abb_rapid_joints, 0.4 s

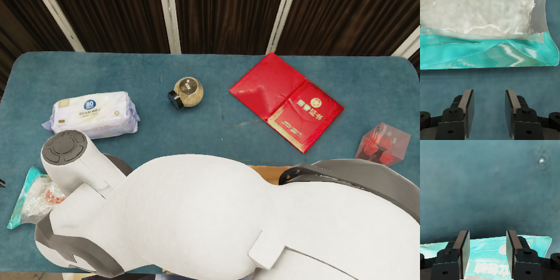R joints 38 24 24 -124 6 149 107, 248 276 94, -16 16 -97, -98 10 18, 30. L joints 32 7 14 -144 1 138 96, 277 556 89, -18 -12 -98, -98 10 17, 26. Camera 160 -12 849, 35 1 -94, 5 -100 0
T_ROB_R: MoveAbsJ [38.3,23.7,23.7,-123.8,5.7,148.7,106.5], vmax, fine, tool0;
T_ROB_R: g_MoveTo 30.1;
T_ROB_L: MoveAbsJ [32.3,7.0,14.2,-143.8,1.5,138.3,95.6], vmax, fine, tool0;
T_ROB_L: g_MoveTo 25.8;

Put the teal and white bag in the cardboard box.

T_ROB_R: MoveAbsJ [38.8,26.6,23.2,-123.1,4.6,150.6,106.7], vmax, fine, tool0;
T_ROB_L: MoveAbsJ [32.4,9.0,14.1,-144.1,0.8,140.6,95.6], vmax, fine, tool0;
T_ROB_L: g_MoveTo 26.0;
